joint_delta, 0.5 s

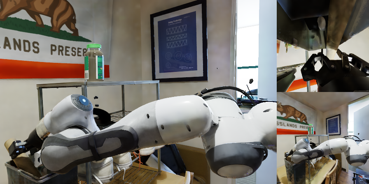R joints -125 -63 133 -57 37 161 16, 847 437 372, 80 18 -57, -11 98 15, 61. Camera 130 694 621, 60 -80 -6, -80 -60 -2

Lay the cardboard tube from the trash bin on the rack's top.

R472478511553499486505446
